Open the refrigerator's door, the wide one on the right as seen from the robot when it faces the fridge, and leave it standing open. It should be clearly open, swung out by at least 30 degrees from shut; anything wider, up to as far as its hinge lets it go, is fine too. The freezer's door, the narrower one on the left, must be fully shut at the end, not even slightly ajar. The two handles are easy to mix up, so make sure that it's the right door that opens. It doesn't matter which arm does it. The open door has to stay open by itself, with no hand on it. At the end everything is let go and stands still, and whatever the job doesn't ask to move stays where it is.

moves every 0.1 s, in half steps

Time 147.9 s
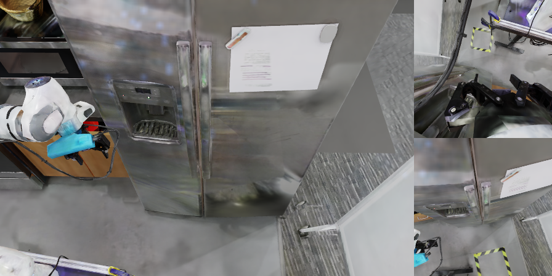C558 R404756387521596481403518481089e348663290

R529502499515500502500
R559504498530502505500
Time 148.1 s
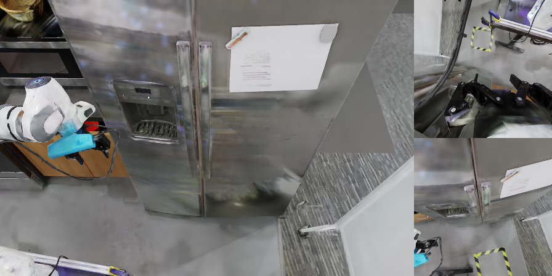C558 R404756387521596482403518482089e348663290

R559504496530500505500
R571504487537500507494
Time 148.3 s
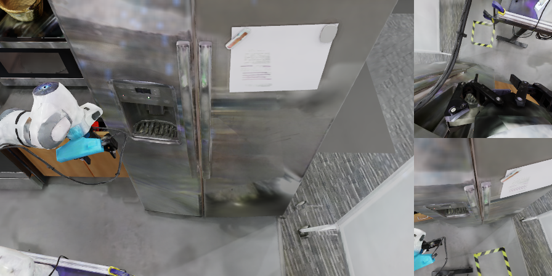C558 R410757388520597489403518484089e349663289

R571502488542500510494
R551502491535500508500
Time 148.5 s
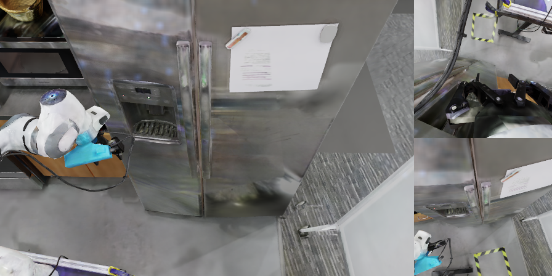C558 R417758387518598499403518486082e349664285

R558502492539500509500
R563502497544500510500
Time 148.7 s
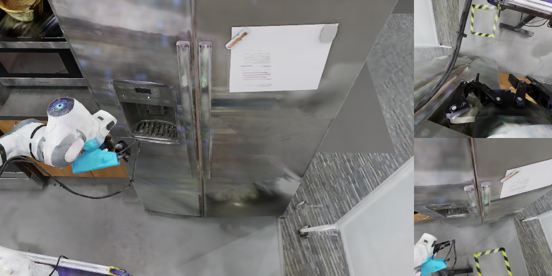C558 R422758387517598508402518489082e350664283

R551502498537498507500
R561502495539498509494
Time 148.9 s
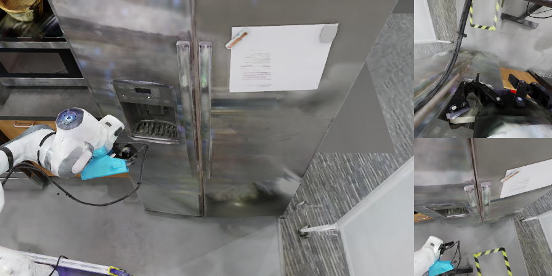C558 R428759386515597517402517490082e351665281

R568502500543498508494
R552500502537498507500
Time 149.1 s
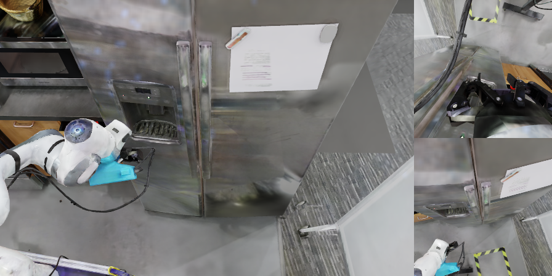C558 R433759386513596526402516492076e352665280

R559502504539500507500
R564502511543498508500
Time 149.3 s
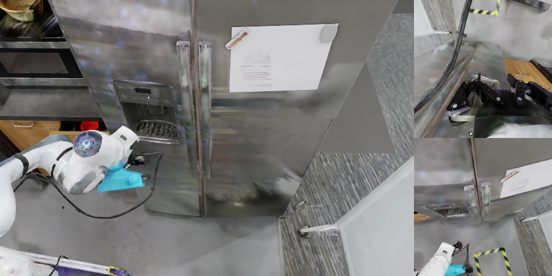C558 R438759386512593534401515494076e354666279

R551500514536498505500
R563502511538498505493
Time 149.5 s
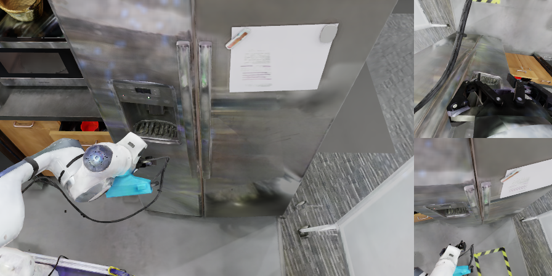C558 R443760386510590543401513496075e357666278

R572502515541498506493
R560500516534498506494
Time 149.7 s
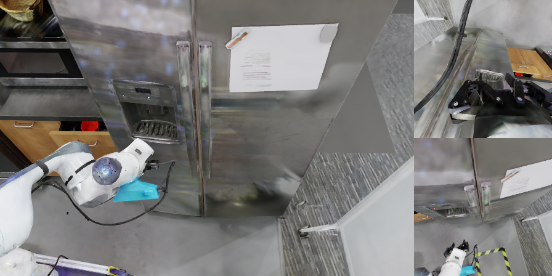C558 R447761386509586551401512497069e361667277

R570498518536500505500
R580492523540500504495
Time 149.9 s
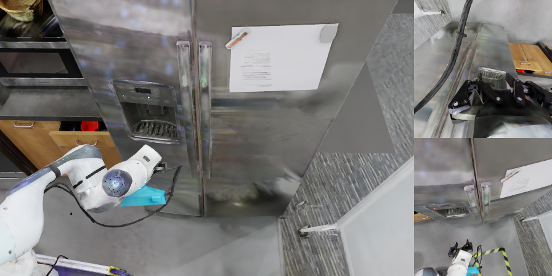C558 R451761386508583556401511498069e364668276

R570488524536498503495
R576488524540498504491
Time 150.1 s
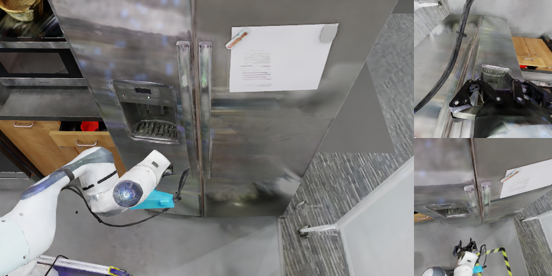C558 R458762387507577564400509500064e371670275

R583486527545498505500
R573486527540498504495
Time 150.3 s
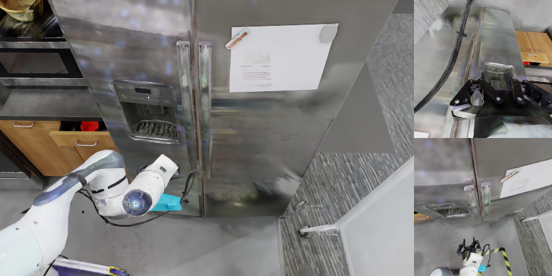C558 R464762388507571570400508501059e377673272

R578488532543498506494
R583488537547498507494
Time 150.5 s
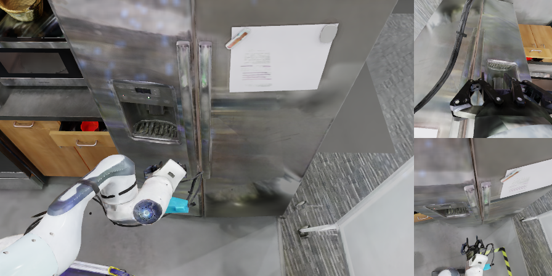C558 R468762389506566575400507502056e383678269

R581488537545500505494
R587490544545500507500
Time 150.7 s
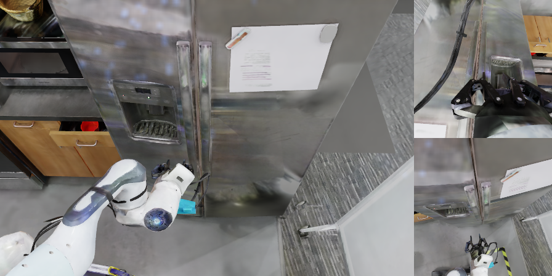C558 R474763391505559580400505503053e390684266

R591490550545500507500
R595490553545500505500
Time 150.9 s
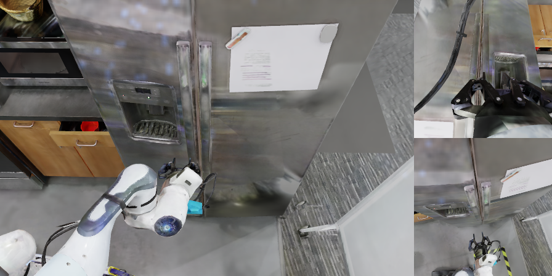C558 R479763393504552585400503503053e396690264

R577490545536500503500
R569492545529500501500
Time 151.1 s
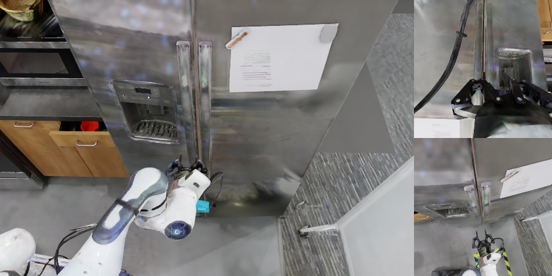C558 R484763396503546589400501503053e402697262

R560492543523500501500
R555492540516500500500
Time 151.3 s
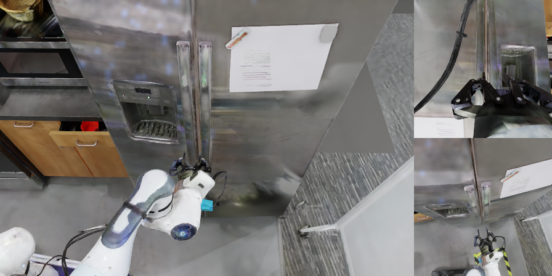C558 R487763398503541591400500504053e405701262

R552494536514500499500
R547496532510500498500
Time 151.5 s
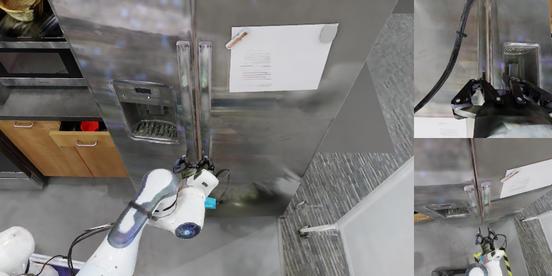C558 R489762400503539592400499504053e408704263

R542496527510500498500
R536498522507500496500
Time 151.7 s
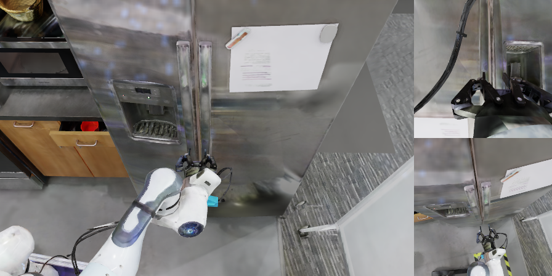C558 R491762402503538593400498504053e410705264

R533498518507500496500
R533498518507500496500
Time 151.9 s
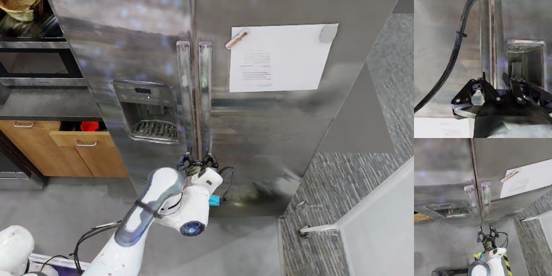C558 R492762403503537593400498504053e411706265

R533498518507500496500
R529500516505498497500
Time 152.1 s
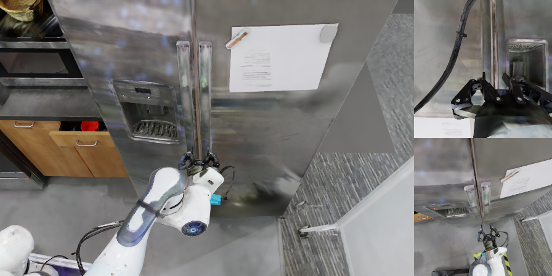C558 R494762404503535593400498504053e411708266

R523500511
R520500507
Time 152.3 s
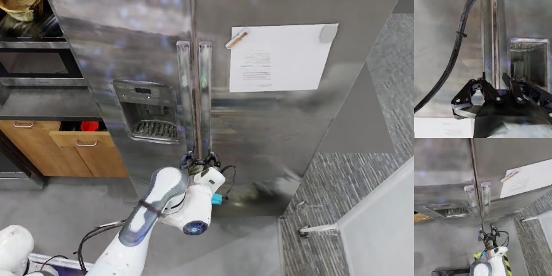C558 R494762404504535594400498505053e412708266

R516498506
R516498504
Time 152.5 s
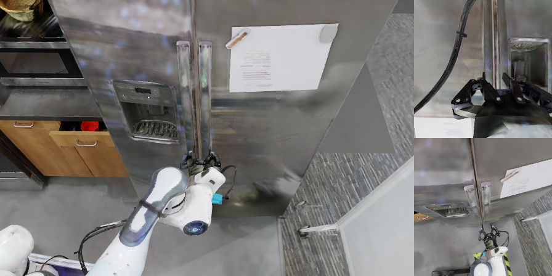C558 R495762405504535594400498505053e412709266

R514498505
R511500503
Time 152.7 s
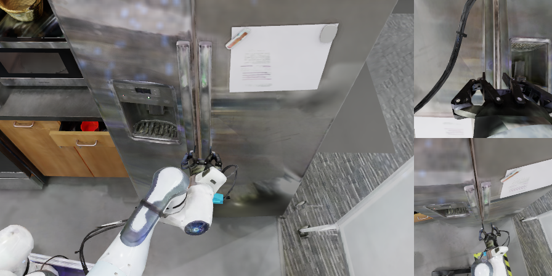C558 R495762405504535594400499504053e413709266

R507500502
hold
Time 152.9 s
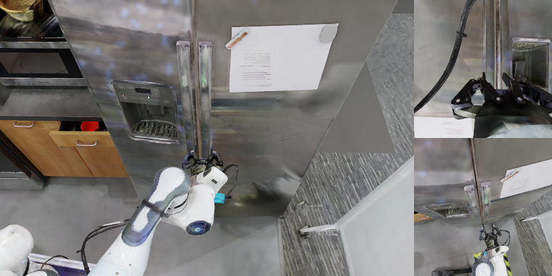C558 R496762405503534594400499504053e413709267

hold
hold
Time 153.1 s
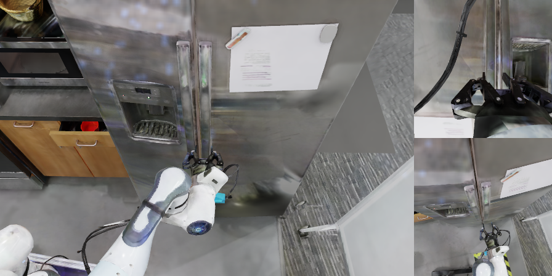C558 R497762405503534594400500503053e413710267

hold
hold
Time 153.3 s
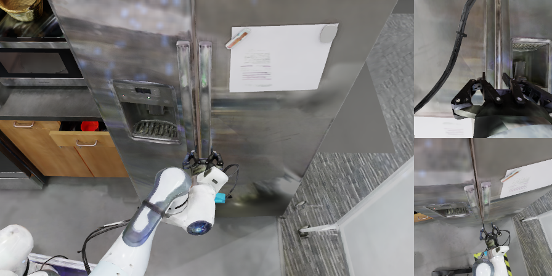C558 R497762405503534594400500503053e414710267

hold
R510500516
R521500534500502500500
R521500550
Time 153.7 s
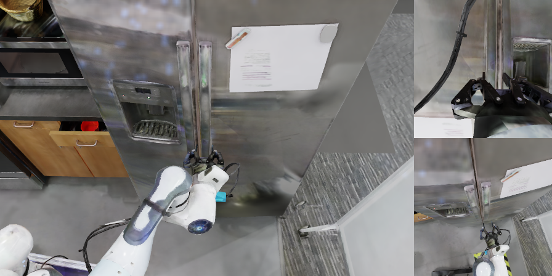C558 R497762406503534594400500503053e414710268

R517500562
R514502565
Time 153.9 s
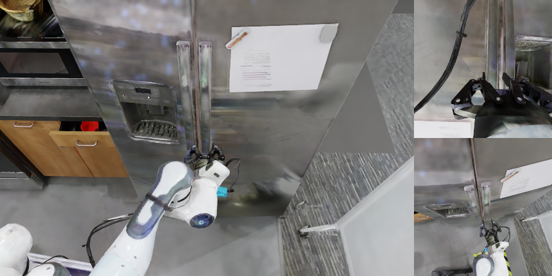C558 R498762412502534594400501502053e416711272

R515502562499506502500
R517500553499506502500
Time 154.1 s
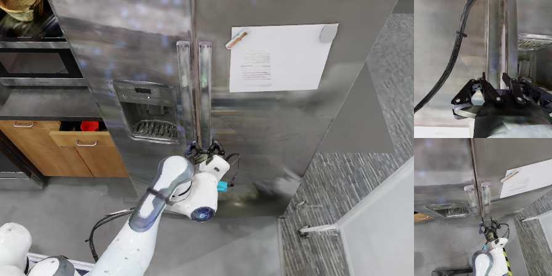C558 R498762416501534594400501501053e418712275

R517500545499508502500
R517498535499508502500
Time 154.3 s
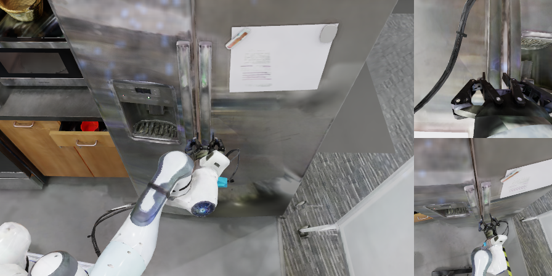C558 R498762420501534594400501501053e419712278

R517498527500508502500
R515500519500506502500
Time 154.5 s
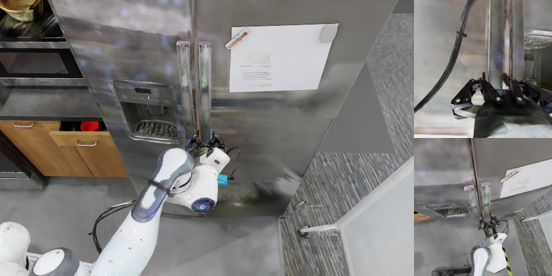C558 R498762422502534594400501501053e419712279

R514500515500506502500
R515500509499506504460
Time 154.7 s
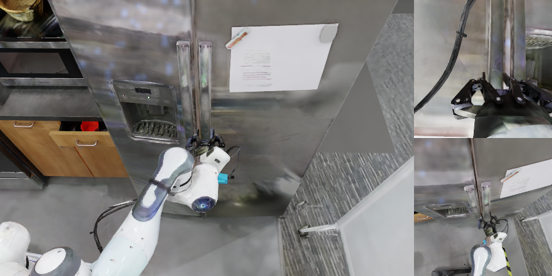C558 R498762423502534594400501501053e420713280

R514500505499506504460
R511498503499506502460
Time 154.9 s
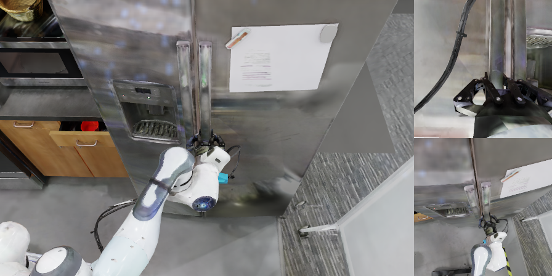C558 R498763423501534594400500501039e420713281

R511498501499506502460
R516496500499508502464
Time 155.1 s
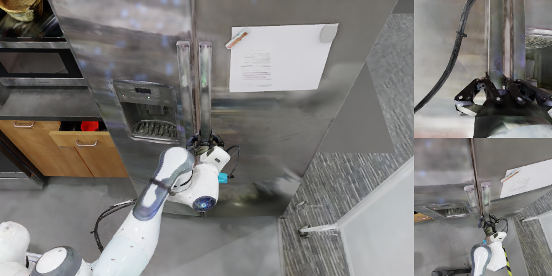C558 R498763423501534594400500500036e420713281

R516496500499508502464
R516496500499508502464
R516496500499508502490
R516496500499508502490
R516496500499508502490
R516496500499508502490
R515496469499508502490
R516496440499508502490
R516496424499508502490
R520496413499508502490
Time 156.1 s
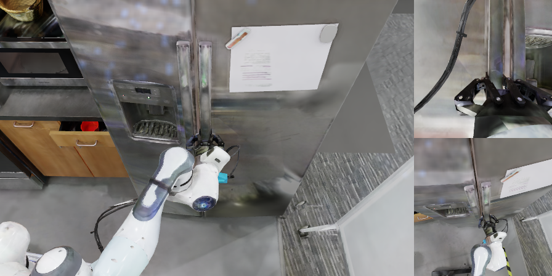C558 R498763423500534594400500500036e420713280

R523496402498508500490
R525496393498508500490
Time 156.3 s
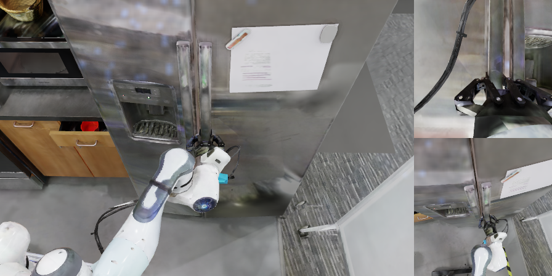C558 R498763423500533594400500500036e420714280

R527496386498508500490
R528496382498506500490
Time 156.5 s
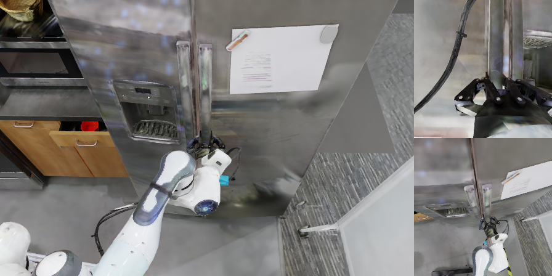C558 R498763421499533594400500499036e420714279

R530496379498506500490
R532496379498504500490
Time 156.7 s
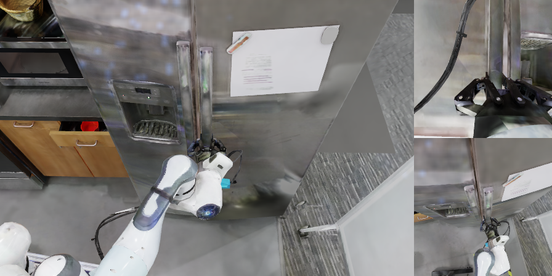C558 R499763417498533594400500498036e419714276

R532496381496504501490
R535496382496502501490
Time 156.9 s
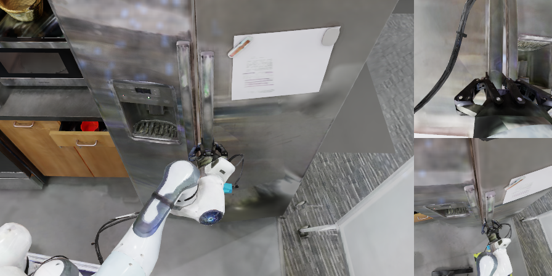C558 R500762412497533594400500497036e418714274

R536496386498500500490
R500500500500500500490
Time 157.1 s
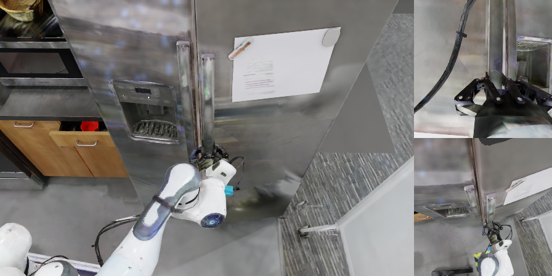C558 R500762410496533594400500496036e418714273

R500500500
R499500511
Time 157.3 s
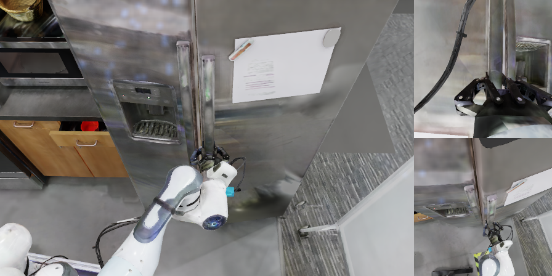C558 R500762410495533594400500495036e418715272

R499500511
R498500509
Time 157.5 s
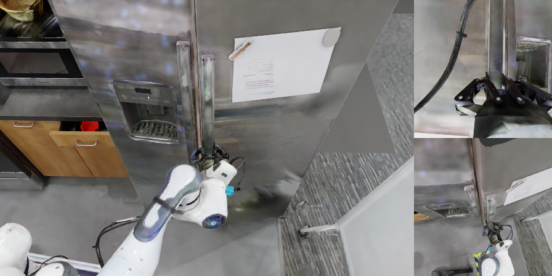C558 R500762411495533594400500495036e418715272

R499500504
hold
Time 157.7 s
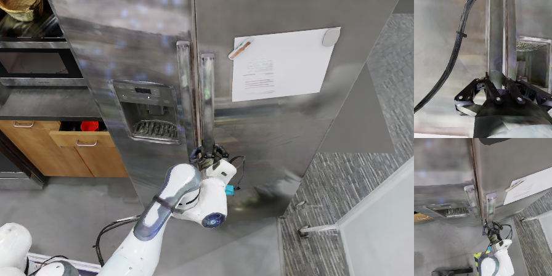C558 R500762412496533594400500495036e418715273

hold
R501500496
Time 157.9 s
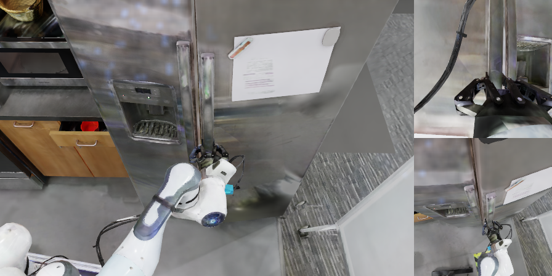C558 R500762412496533594400500495036e419715273

R502500493
R502500491
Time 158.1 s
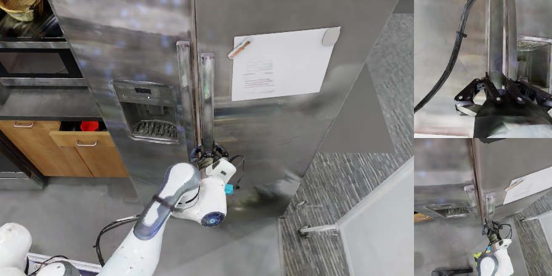C558 R500762412496533594400500495036e419715273

R502500491
R502500491
R508498473
R513496453496502501490
R517496442
R521496429
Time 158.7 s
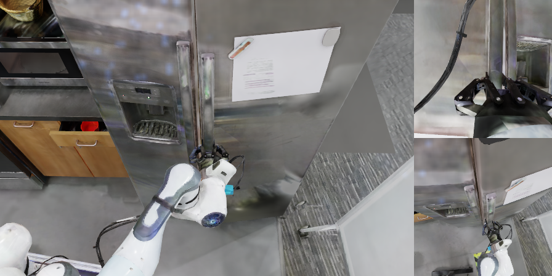C558 R500762411496533594400500495036e418715272

R525496418
R528496413
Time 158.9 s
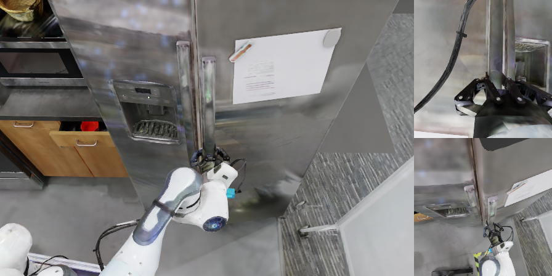C558 R501762407496533594400500495036e417715270

R530496412
R529496419499500502490
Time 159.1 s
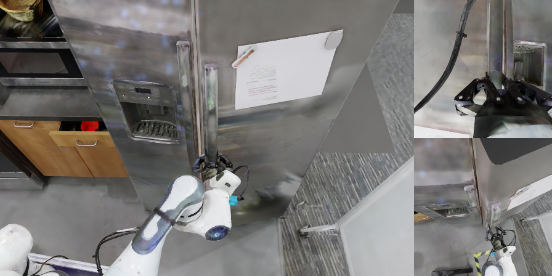C558 R504762400496534594400500496036e416715267

R527496427499494502490
R522496439499488502490
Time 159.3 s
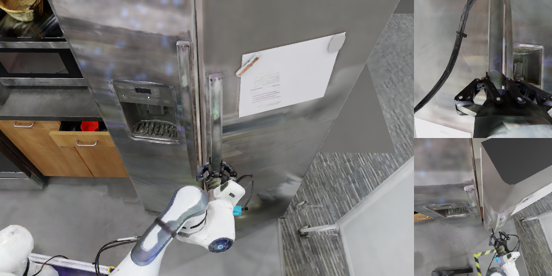C558 R507762391498534594400501497036e414715264

R517496452499482502490
R511496462500478502490
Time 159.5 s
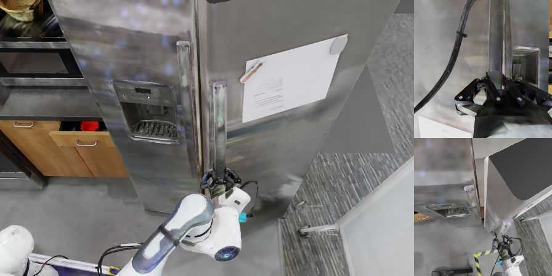C558 R510762386496535594400501495035e414716263

R515496459501478504490
R519494452501480504490
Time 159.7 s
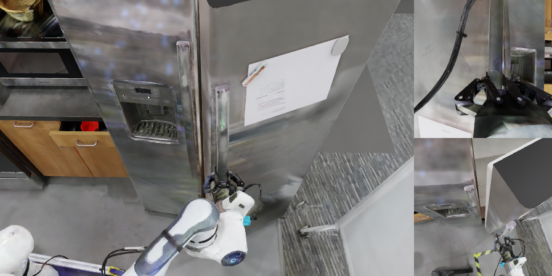C558 R512762383493535593400501492035e415717263

R526494446501482504490
R531494441501484504490
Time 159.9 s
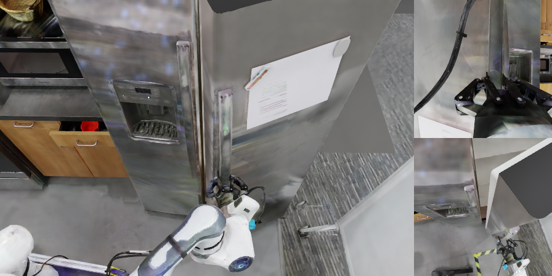C558 R513762380490535593401501489035e415719263

R536494436501488504490
R540494430500492502490
